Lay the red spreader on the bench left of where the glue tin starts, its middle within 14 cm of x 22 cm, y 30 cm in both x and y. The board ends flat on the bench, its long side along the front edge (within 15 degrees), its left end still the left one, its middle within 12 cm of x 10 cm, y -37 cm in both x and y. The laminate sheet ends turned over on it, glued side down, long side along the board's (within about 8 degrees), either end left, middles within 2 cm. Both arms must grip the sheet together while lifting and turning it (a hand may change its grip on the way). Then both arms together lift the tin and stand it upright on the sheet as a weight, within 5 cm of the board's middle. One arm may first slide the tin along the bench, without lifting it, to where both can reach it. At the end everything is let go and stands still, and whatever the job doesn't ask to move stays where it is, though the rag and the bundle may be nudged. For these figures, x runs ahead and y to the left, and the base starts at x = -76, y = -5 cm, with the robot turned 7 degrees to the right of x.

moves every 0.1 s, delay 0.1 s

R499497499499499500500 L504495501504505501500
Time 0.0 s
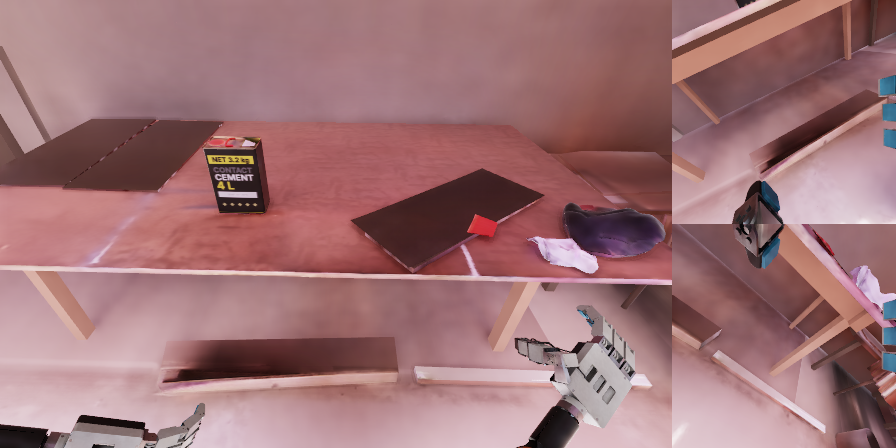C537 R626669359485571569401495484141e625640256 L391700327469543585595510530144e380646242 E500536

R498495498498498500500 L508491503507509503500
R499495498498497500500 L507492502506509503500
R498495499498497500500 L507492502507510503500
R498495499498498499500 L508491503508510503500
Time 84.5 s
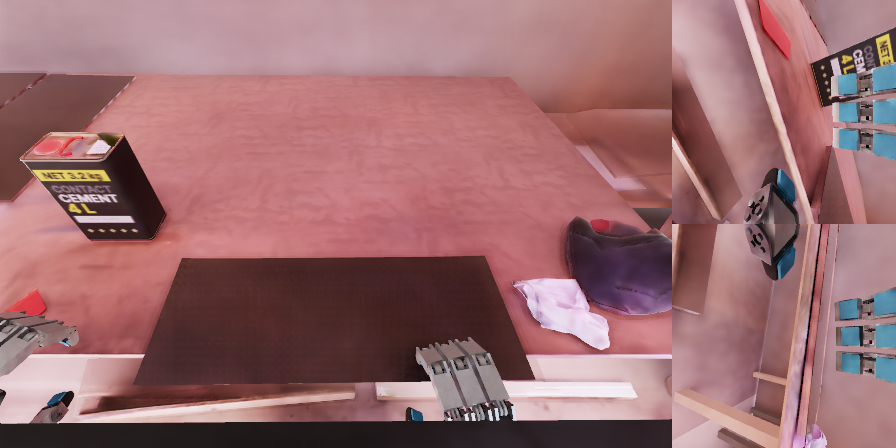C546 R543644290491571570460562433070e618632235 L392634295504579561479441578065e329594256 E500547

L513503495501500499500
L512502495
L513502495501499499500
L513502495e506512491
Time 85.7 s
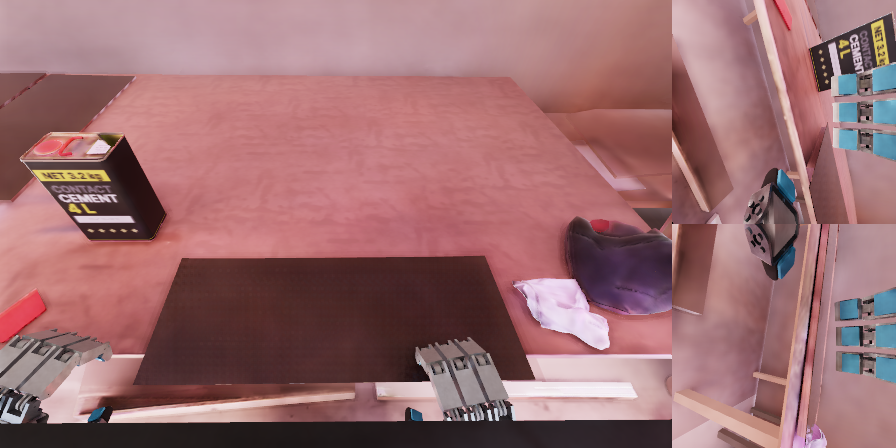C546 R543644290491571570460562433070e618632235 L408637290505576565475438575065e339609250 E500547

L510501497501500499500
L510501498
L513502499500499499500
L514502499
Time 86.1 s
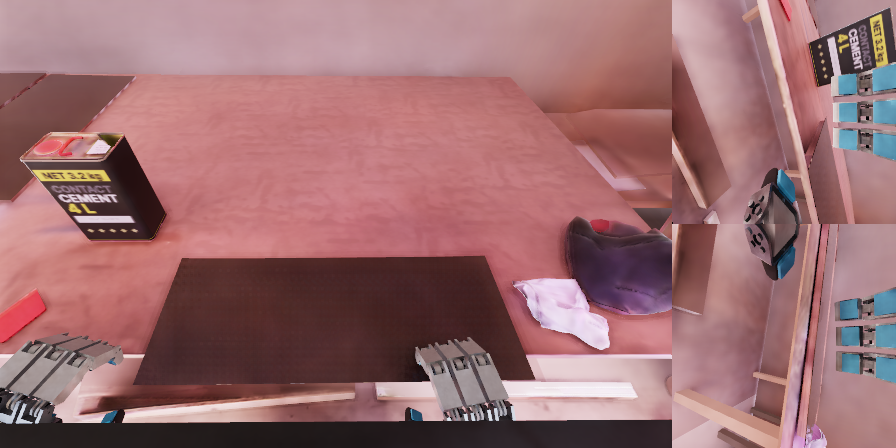C546 R543644290491571570460562433070e618632235 L413638289506575565474438574065e343612249 E500547

L514502498501499499500
L513502498
L514502499
L513501499501500499500
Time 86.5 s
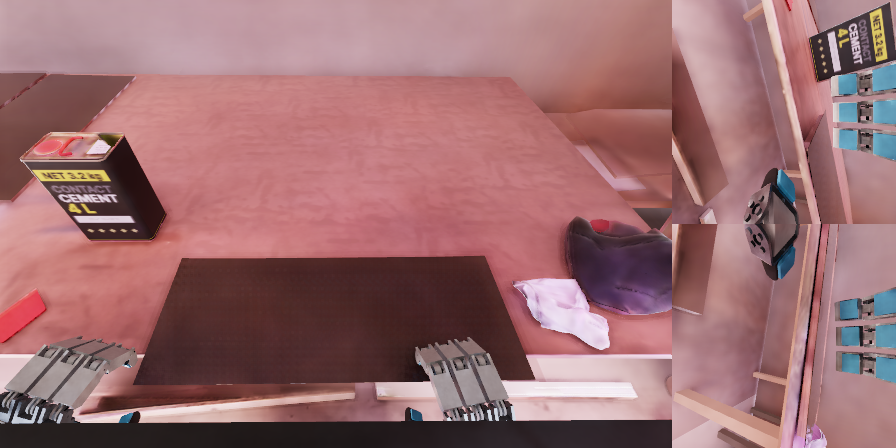C546 R543644290491571570460562433070e618632235 L419638288506575566472437573066e347616248 E500547

L510501499
L511501499
L513501500500499500500
L513502500
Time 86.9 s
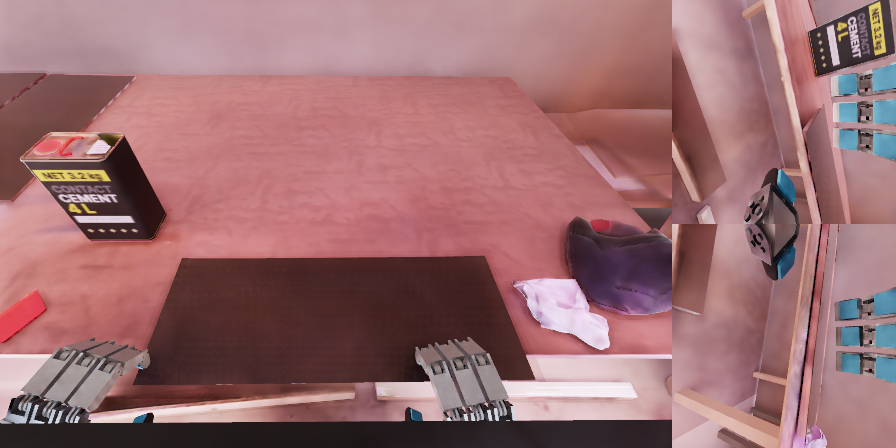C546 R543644290491571570460562433070e618632235 L424639288506574567472437572066e351619247 E500547

L513502500501499499500
L513501501
L514501500
L514501500
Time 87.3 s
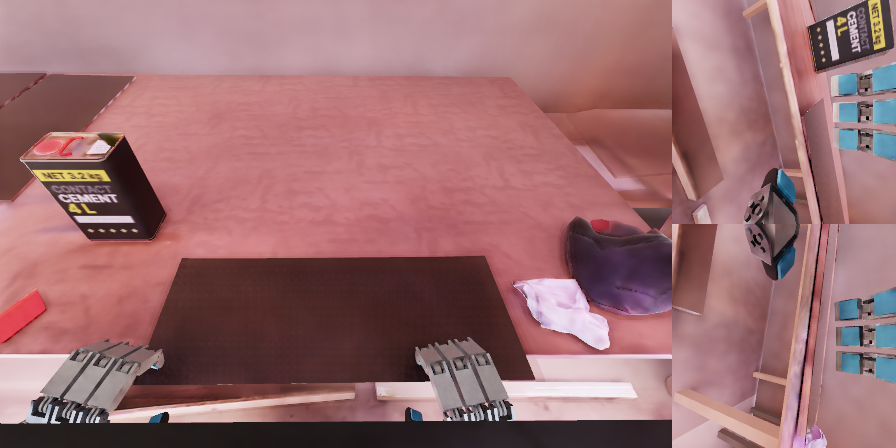C546 R543644290491571570460562433070e618632235 L430640288506573568470437571066e356623246 E500547

L511501500
L511501500501499499500
L513502501
L513502501
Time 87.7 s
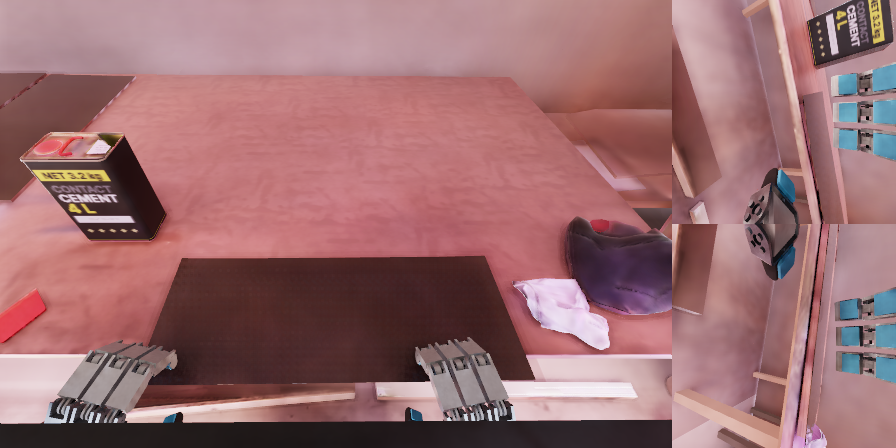C546 R543644290491571570460562433070e618632235 L436640288506573568469436571066e361625245 E500547

L513501500
L514501500501499500500
L514501501
L513501501
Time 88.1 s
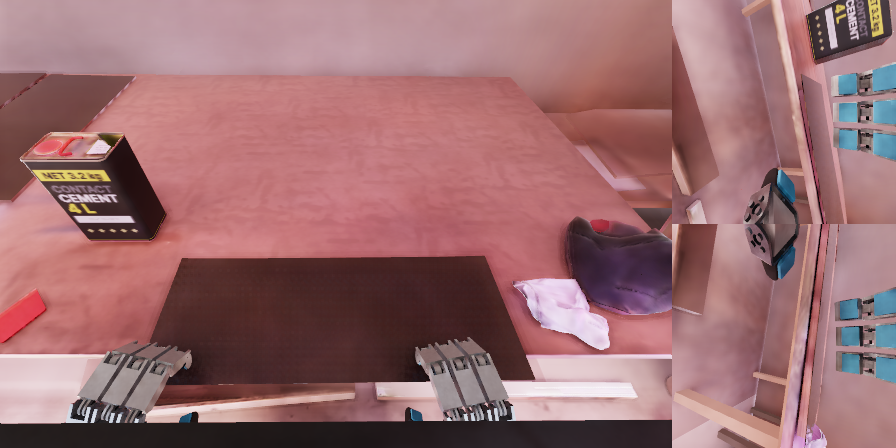C546 R543644290491571570460562433070e618632235 L442641289505572569469436570066e367628244 E500547

L511501500500499499500
L511501500
L513501500
L513501501501500499500
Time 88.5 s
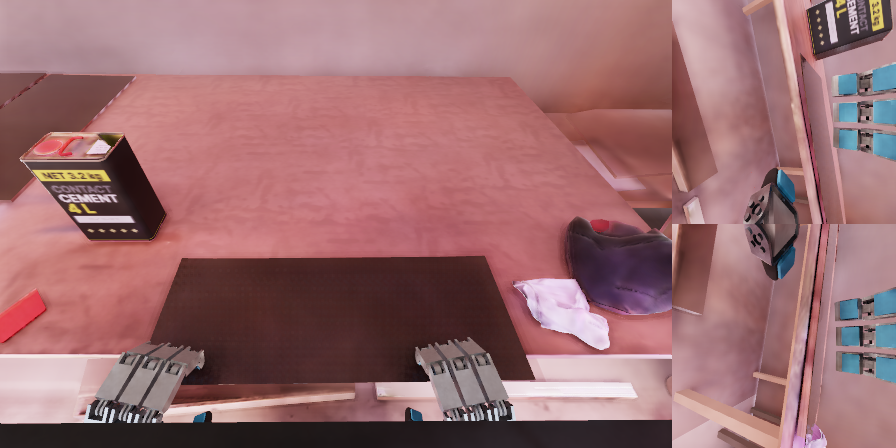C546 R543644290491571570460562433070e618632235 L447642289505572569468436569066e372629243 E500547

L513502501
L514502500
L514501500500499500500
R499500500 L513501501
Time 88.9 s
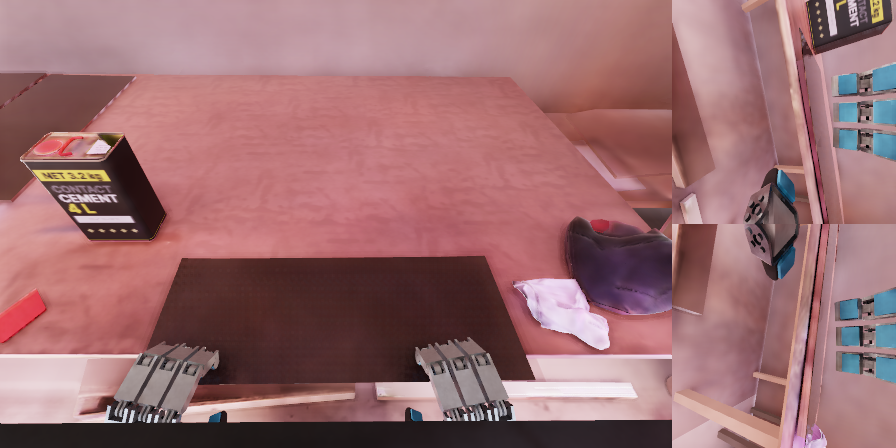C546 R543644290491571570460562433070e618632235 L453642289505571570467435569066e377631242 E500547

L511501500501499499500
L510501500
L510501500
L509500500
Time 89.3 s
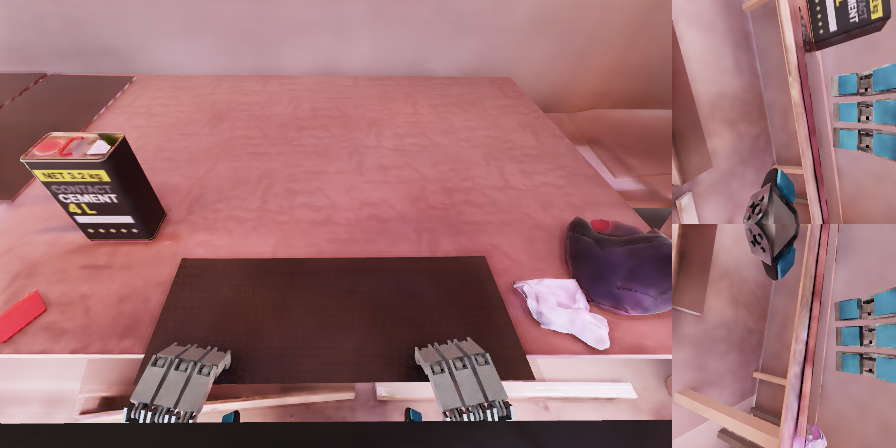C546 R542644290491571570460562433070e618632235 L458643289505571570466435568066e383632241 E500547

L508500501
L507501501
L507501500
L506500500e507501494
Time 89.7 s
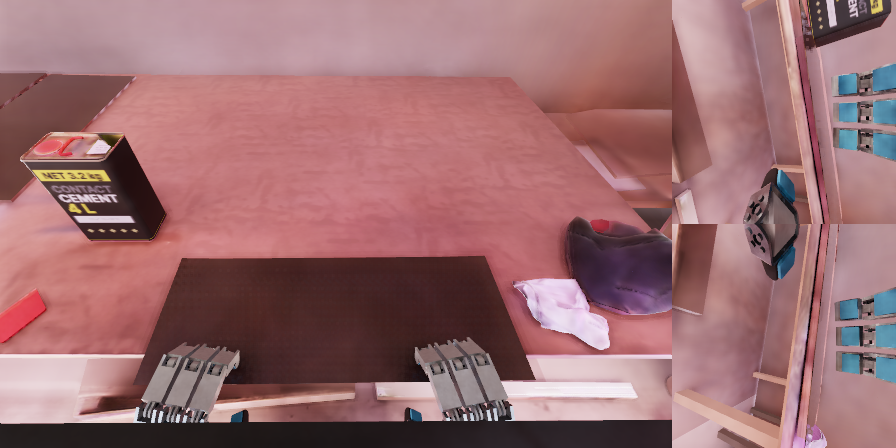C546 R542644290491571570460562433070e618632235 L461643289505571570466435568066e386632240 E500547

L505500500501499500500
L504501500
L505501500
L504500500
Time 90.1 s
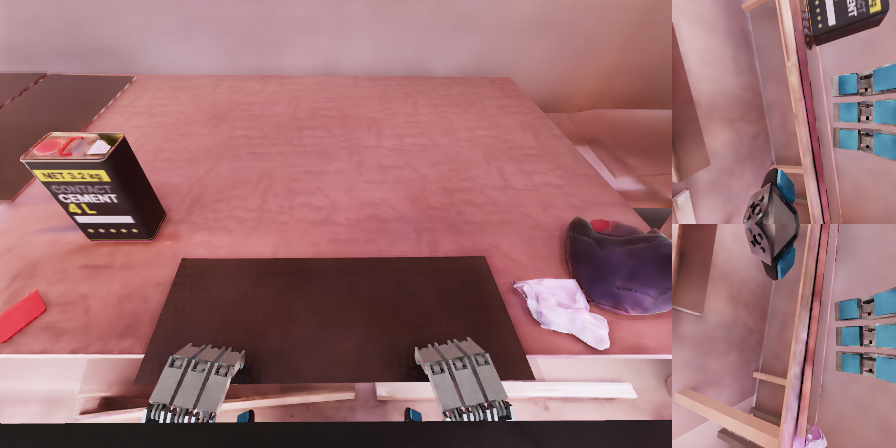C546 R542644290491571570460562433070e618632235 L464643289504570571465434567066e389632238 E500547

L503500500
L503500500
L503500500
L503501500
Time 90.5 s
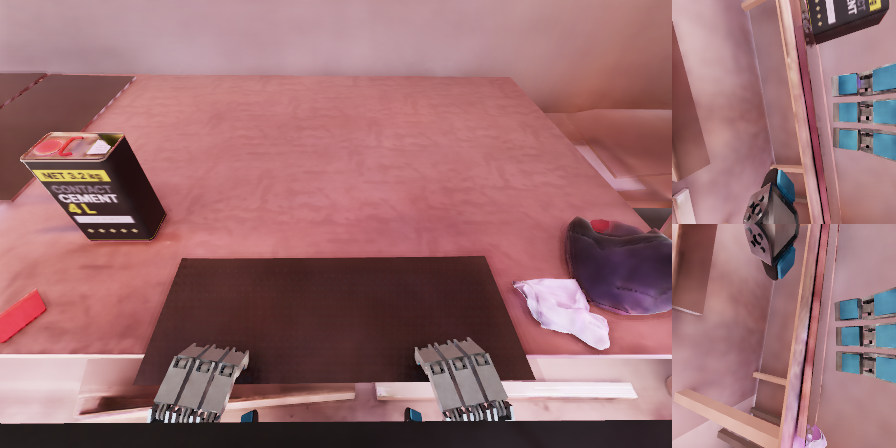C546 R542644290491571570460562433070e618632235 L465643289504570571465434567066e390632238 E500547

L502500500
L502500500
L502500500
L502500500
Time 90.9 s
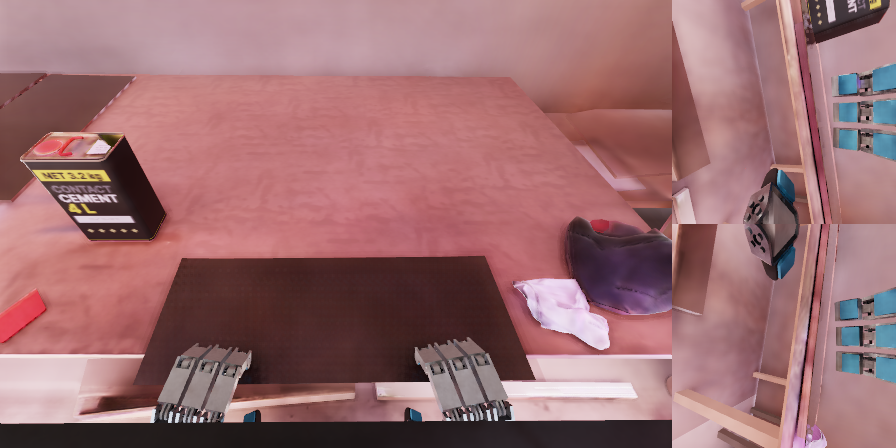C546 R542644290491571570460562433070e618632235 L466644289504570571465434567066e391632238 E500547

L503500501
L503500501500499499500
L502500500
L502500500
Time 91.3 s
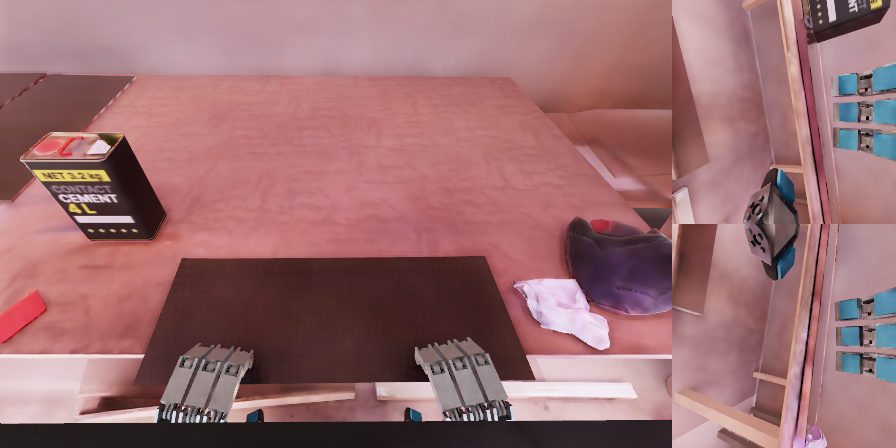C546 R542644290491571570460562433070e618632235 L467644290504570571464435567066e393632238 E500547

L502500500
L502500500
hold
hold
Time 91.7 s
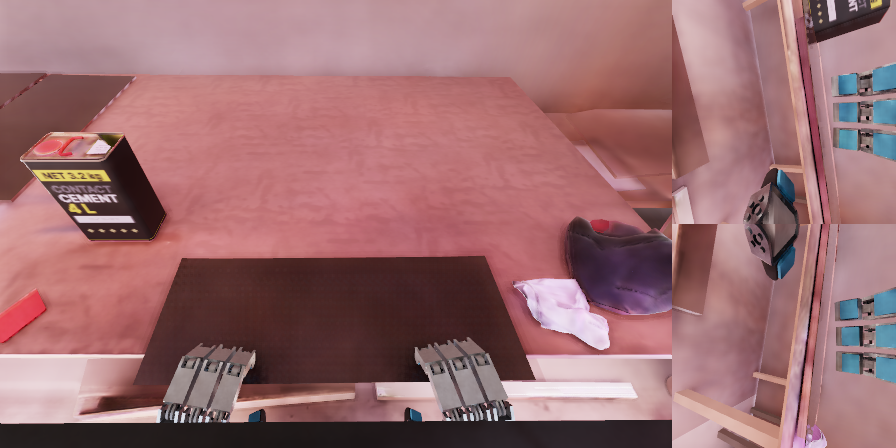C546 R542644290491571570460562433070e618632236 L468644290504570571464435566066e394632237 E500547

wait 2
R500500506501499499500 L500500506
R500500512 L500500512501500500500
R501499514 L500499513
R500499514501500500500 L500499513501500500500
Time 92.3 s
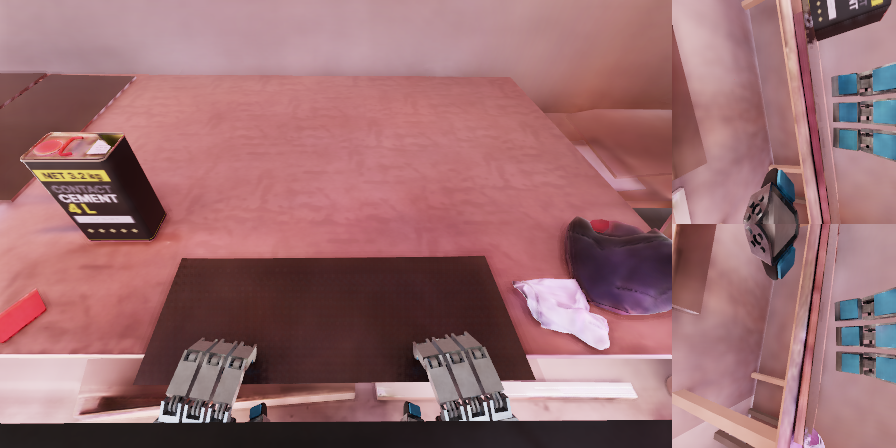C546 R542644293491570571461563433070e619632238 L468644293504570572464434566066e394632239 E500547

R500500514502499500500 L499499514
R500500508 L499499508
R500499508 L500499508501500500500
R500499512 L500500512
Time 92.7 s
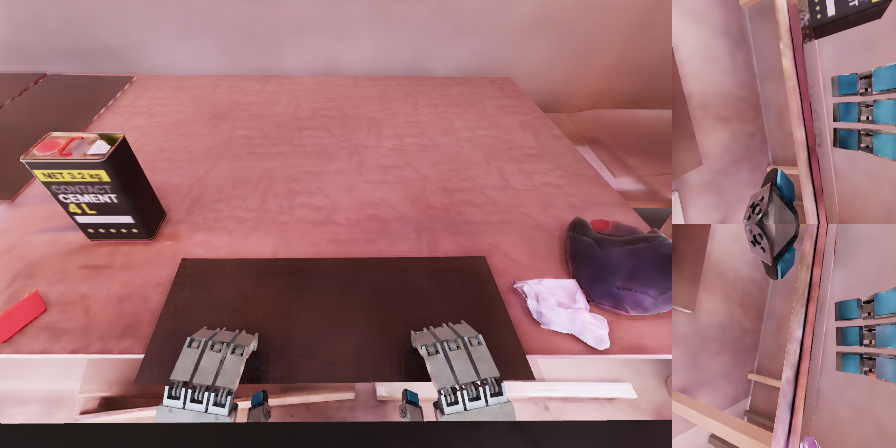C546 R542644298490569572462564433070e619632241 L468644297504569572464434566066e394632242 E500547

R501499513501501500494 L500499513502500500500
R500499513502501500494 L500499513
R500495510501500500486 L500495510501500500482
R500491506500500500486 L500491506500500500483
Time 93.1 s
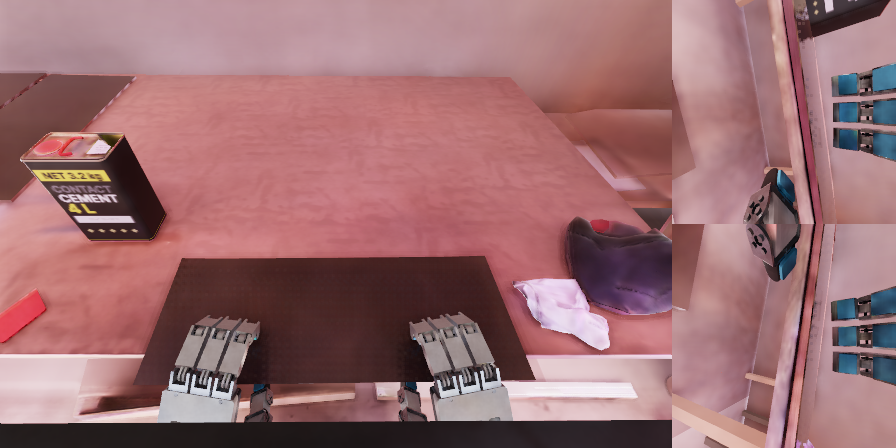C546 R542643303491568573461565434056e618632243 L468643303505568574464432564056e394632245 E500547

R500494503500500500487 L500494503500500500488
R500497501501500500486 L499497501501500500486
R500498500501500500485 L500498500501500500486e498501495
R500498500501500500486 L500498500501500500486e499501495
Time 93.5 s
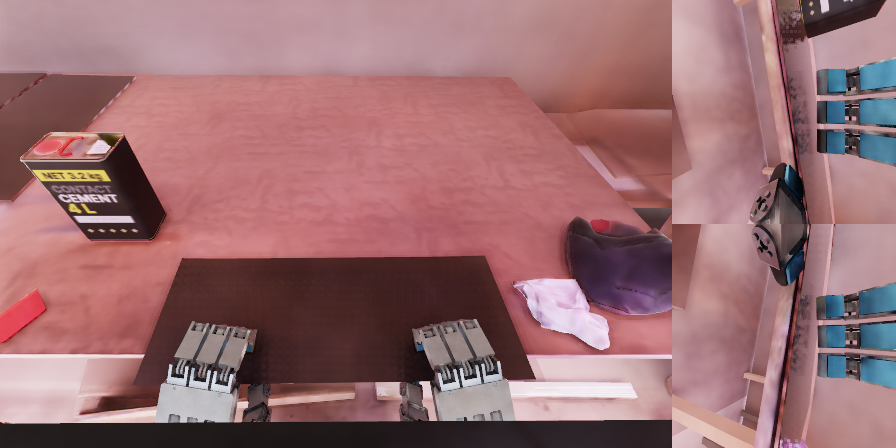C546 R542641305491568573461565435024e619632245 L468641304505567574464432564023e393631247 E500547

R500498500501500500486 L499499500500500500486
R500498500501500500484 L500498500501500500484
hold
hold
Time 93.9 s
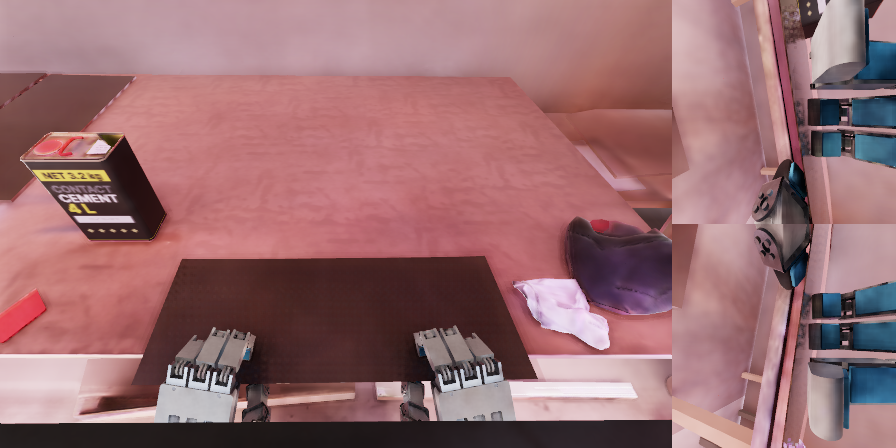C546 R542640305491566574461566436000e619632245 L468640304505566575464431563000e392632246 E500547

R500496500 L500496500
R500492500 L500492500
R501490500501500501500 L500491500
R501490501 L500490500502500500500
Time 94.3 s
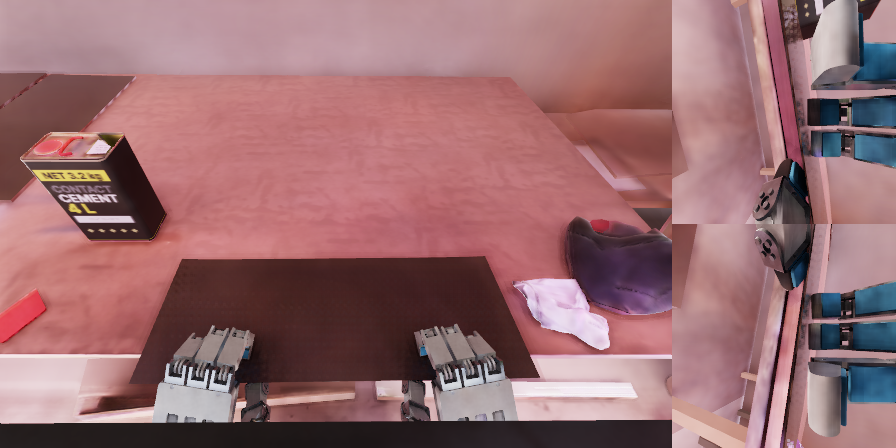C546 R542638304491566574461566436000e620632245 L468638304505566575464431563000e392632246 E500547

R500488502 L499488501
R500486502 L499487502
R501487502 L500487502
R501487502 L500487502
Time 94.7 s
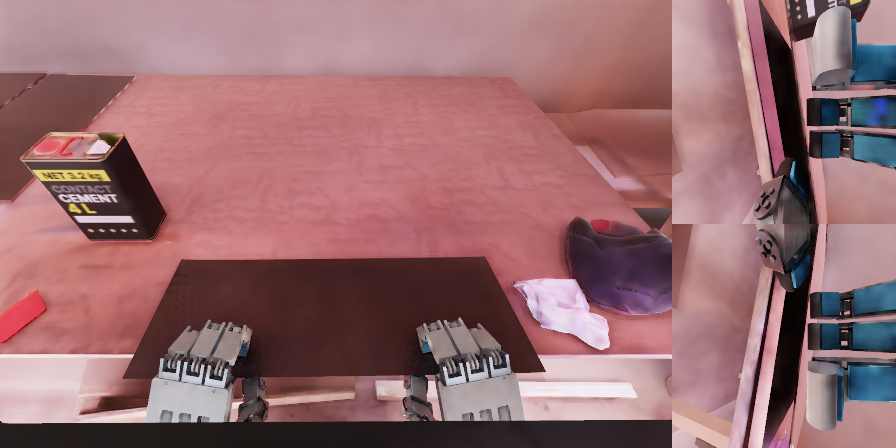C546 R542632305490566575461567436000e622631247 L468633304504565576464430562000e390631247 E500547

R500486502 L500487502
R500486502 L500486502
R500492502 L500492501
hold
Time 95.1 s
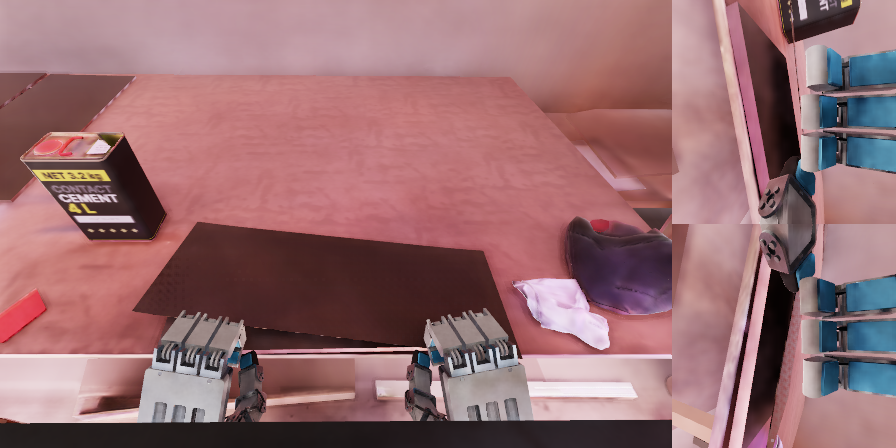C546 R542627306490566575461566436000e624631248 L468627305504565576464430562000e388631249 E500547

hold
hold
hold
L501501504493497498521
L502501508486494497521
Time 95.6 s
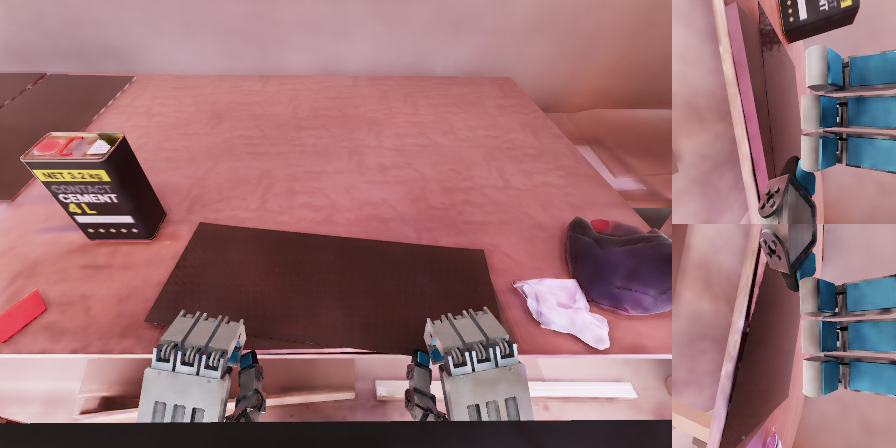C546 R542627306490566575461567436000e624631248 L468627306504568573462433564007e388631248 E500547

L502500510487496497531
L503500512489499498521
L503501514490499499508
L501500508495499499500
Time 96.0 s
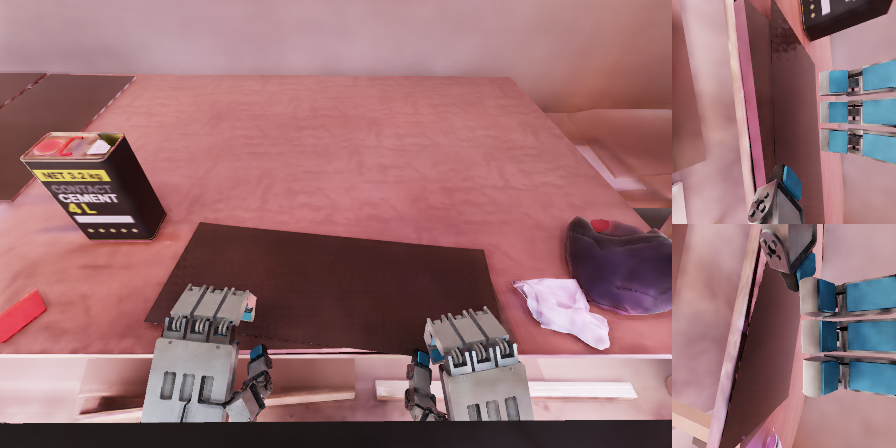C546 R542627306490566575461567436000e624631248 L469628311503581559458447574037e390631248 E500547

L501499507497501499518
L503501512495502500518
L503501514494501500508
L503500513494501499500
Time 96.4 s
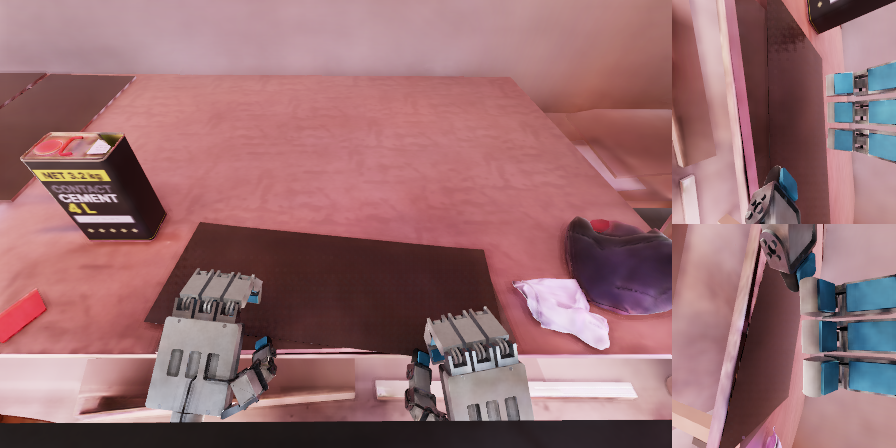C546 R542627306490566575461567436000e624631248 L470628315504584554459452578054e390631250 E500547

L502500513495502500500e498496517
L502500513495502500516e496495520
L503499513496503500515
L503499514496503500506
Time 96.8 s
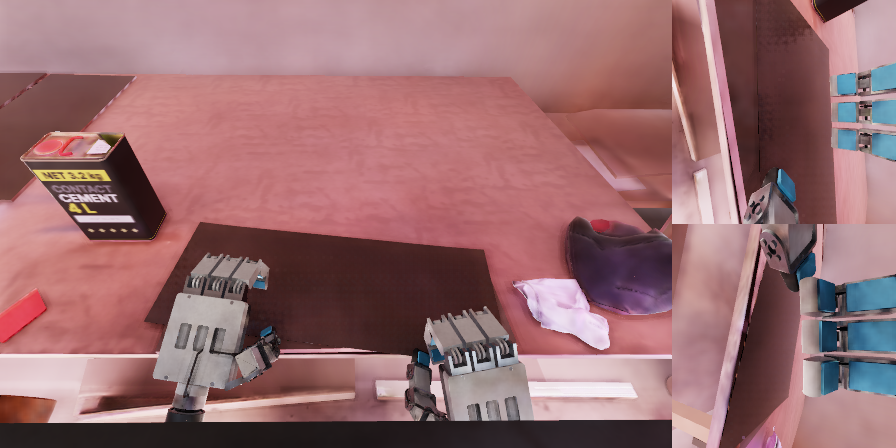C546 R542627306490566575461567436000e624631248 L471628320506588546461459583065e389629256 E500547

L503500514496502500500
L503500514496503500500
L502500514496503500500e495490524
L501499511497502500500e498490524
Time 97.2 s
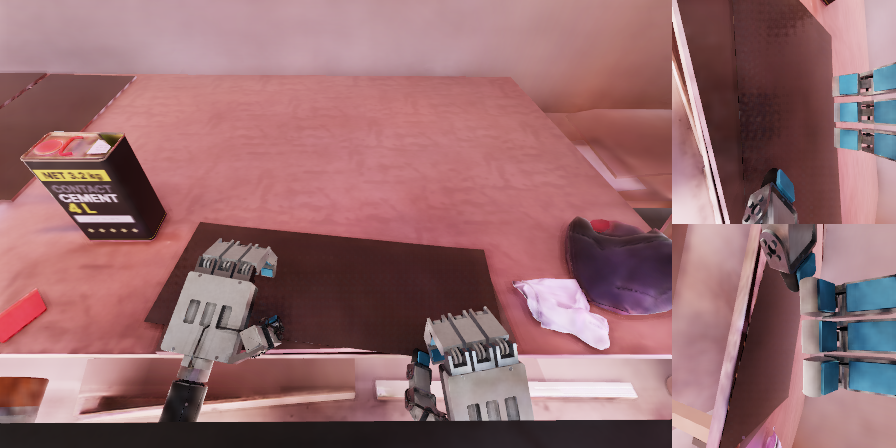C546 R542627306490566575461567436000e624631248 L473629326508591540465465587068e387627262 E500547

L502498511497502501513
L502500513496502501513
L502499514496502500506
L502499514495502500500e497485525
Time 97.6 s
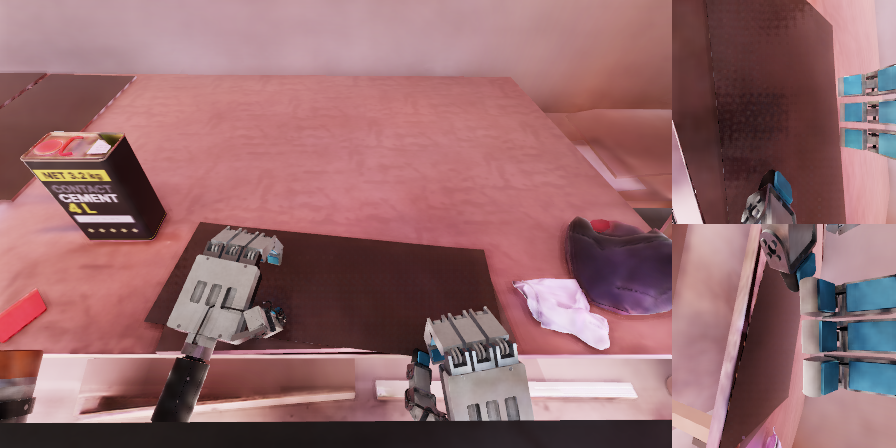C546 R542627306490566575461567436000e624631248 L474629331508594534469470590079e386623271 E500547

L502499514495502500500e498481530
L502498514497502500500
L501498514496502501510
L501499514494501501510e499479525
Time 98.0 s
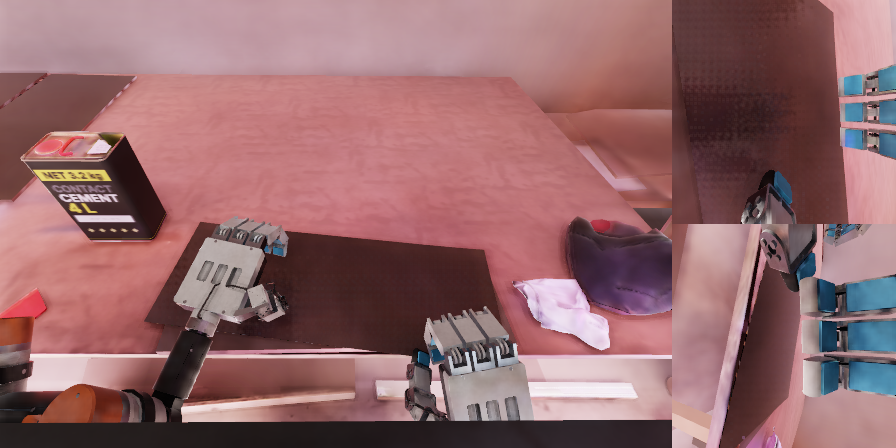C546 R542627306490566575461567436000e624631248 L475630337509597525472479594084e385616281 E500547

L501497515494501501505
L501497515494501501500
L500497514495500500500
L499497513494500501507e499477520
